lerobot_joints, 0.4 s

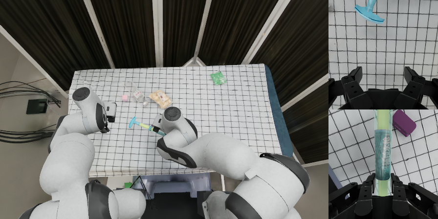R joints -1 -1 40 -148 1 147 -77, 346 26 118, 0 -1 -100, 94 -34 0, 26. L joints 5 -16 12 -152 0 135 61, 387 361 186, -1 -6 -100, -100 -1 1, 75. Camera 52 54 1166, 40 1 -92, 3 -100 0
{"right_j1.pos": -1.4, "right_j2.pos": -0.7, "right_j3.pos": 40.1, "right_j4.pos": -148.0, "right_j5.pos": 0.6, "right_j6.pos": 147.1, "right_j7.pos": -76.6, "right_grip.pos": 31, "left_j1.pos": 5.4, "left_j2.pos": -16.0, "left_j3.pos": 12.1, "left_j4.pos": -151.7, "left_j5.pos": 0.0, "left_j6.pos": 134.8, "left_j7.pos": 61.5, "left_grip.pos": 88}

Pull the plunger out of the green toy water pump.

{"right_j1.pos": -4.0, "right_j2.pos": -0.9, "right_j3.pos": 36.0, "right_j4.pos": -149.5, "right_j5.pos": 1.1, "right_j6.pos": 148.6, "right_j7.pos": -100.1, "right_grip.pos": 0, "left_j1.pos": 0.9, "left_j2.pos": -15.6, "left_j3.pos": 11.6, "left_j4.pos": -155.6, "left_j5.pos": -8.6, "left_j6.pos": 138.1, "left_j7.pos": 62.6, "left_grip.pos": 73}
